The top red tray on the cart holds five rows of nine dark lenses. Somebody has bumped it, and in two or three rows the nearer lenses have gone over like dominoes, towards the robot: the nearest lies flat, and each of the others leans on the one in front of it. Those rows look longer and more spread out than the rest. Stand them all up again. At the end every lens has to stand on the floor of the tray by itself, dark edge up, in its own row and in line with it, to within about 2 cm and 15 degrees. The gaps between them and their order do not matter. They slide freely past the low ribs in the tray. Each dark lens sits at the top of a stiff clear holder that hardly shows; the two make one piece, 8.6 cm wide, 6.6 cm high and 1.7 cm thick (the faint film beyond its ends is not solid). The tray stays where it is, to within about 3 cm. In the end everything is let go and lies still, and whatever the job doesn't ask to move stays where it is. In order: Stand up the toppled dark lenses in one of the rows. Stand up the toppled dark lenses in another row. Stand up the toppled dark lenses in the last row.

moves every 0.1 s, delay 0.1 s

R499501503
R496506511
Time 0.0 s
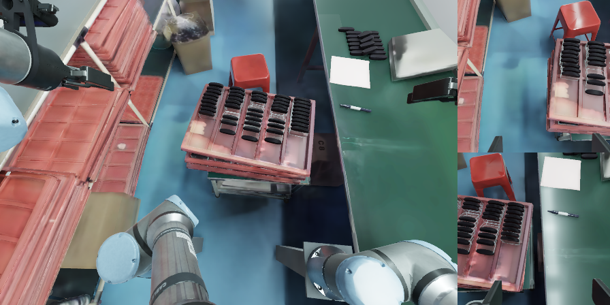C566 R600587316506587549599499490087 L416588334504588548600501491087

R492513523
R486522538500501500500
R479533552500502500500
R472544565
R464557575500503499500
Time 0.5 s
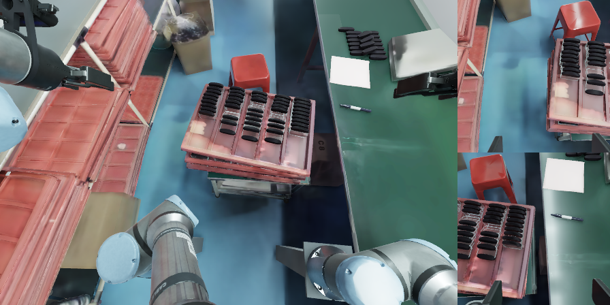C566 R597592324506587549599499489087 L416588334504588548600501491087

R457570581500503499500
R449582584500504499500
R459567564500503499500
R455576562501503499500
R450586559501503499500
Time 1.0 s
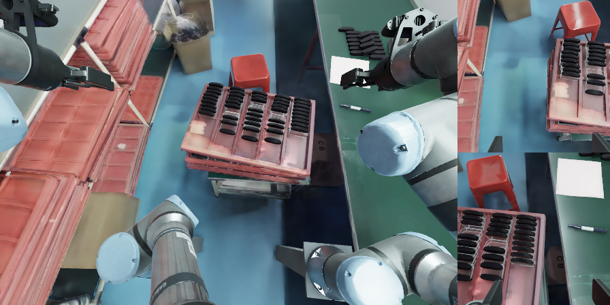C566 R585611347509587548599498486087 L416588334504588548600501491087

R443601558502504499500
R454583544501503500500
R451592539502503500500
R449600531502503500500
R445613526502504499500
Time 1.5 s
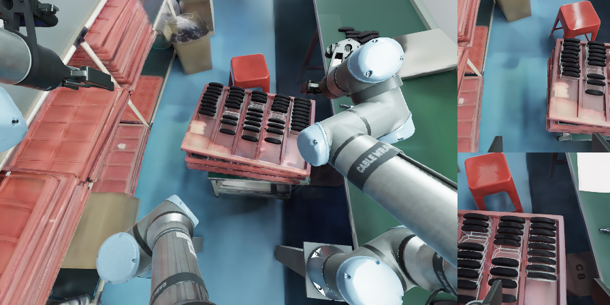C566 R570637363511586549598498482087 L416588334504588548600501491087

R457591517502503499500
R457595510502503499500
R460597501503503500500
R460603494503503500500
R462606487504503500500
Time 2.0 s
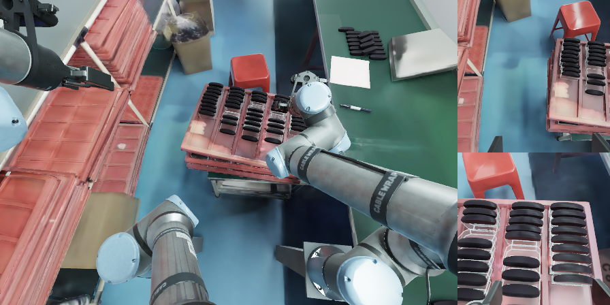C566 R554670368513585551598498479087 L416588334504588548600501491087

R467603480504503500500
R474595475504503500500
R480585471504503500500
R486574470504503500500
R490562471504502500500
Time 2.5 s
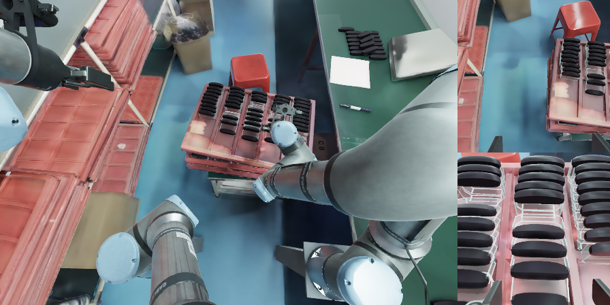C566 R545699362515583554597499475087 L416588334504588548600501491087

R494550474503502500500
R497539479
R498527484
R499517490
R500510494
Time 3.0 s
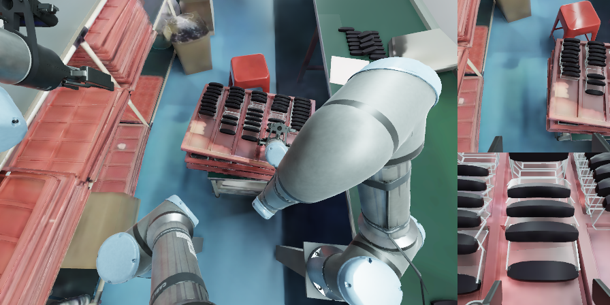C566 R544712355515581556597500474087 L416588334504588548600501491087

R500505497
R500503498
hold
hold
hold
